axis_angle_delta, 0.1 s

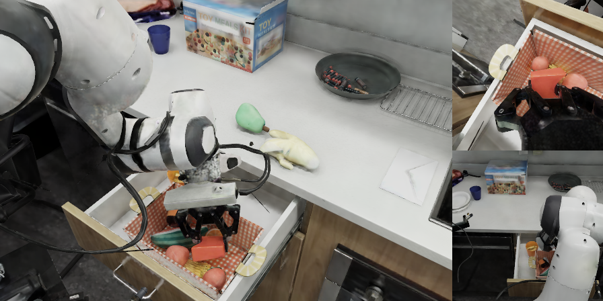R 491 2 109, -14 -40 -91, -77 62 -16, 52. Camera 222 -388 811, 46 59 -66, 79 -61 0

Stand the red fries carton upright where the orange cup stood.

position: 1.2 3.6 8.7; rotation: 0.74 0.67 -0.02 1.1; gripper: 1.2
